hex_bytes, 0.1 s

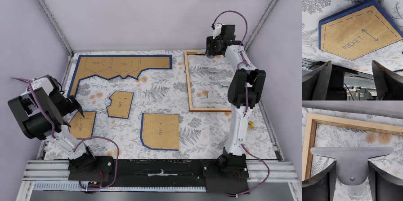R 330 744 738, -9 66 74, 99 -1 13, 50. L -396 796 342, 12 98 -14, 75 0 67, 70. Camera 855, -2 87 49, 100 2 0

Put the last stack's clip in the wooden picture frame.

7A58648AB7D780882EE3D800800800800800800317
